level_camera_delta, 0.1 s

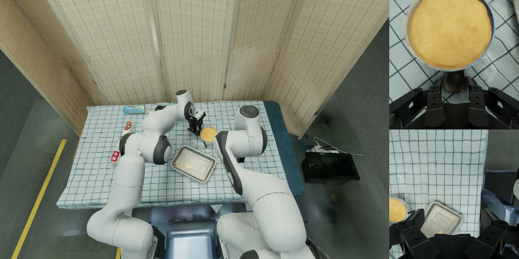R 190 937 478, 2 100 2, 5 2 -100, 85. L 8 1226 780, 30 93 -21, -58 0 -82, 33. Camera 1253, -1 84 54, 100 1 0

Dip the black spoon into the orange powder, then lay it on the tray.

L473489510499522499467
